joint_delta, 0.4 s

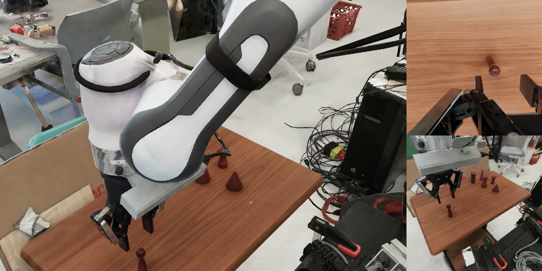R joints -8 26 29 -122 -21 141 35, 528 207 109, -2 -1 -100, -2 100 -1, 50. Camera 74 507 703, 57 -58 -58, -72 -70 0

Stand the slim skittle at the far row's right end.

R497488497475502533509499
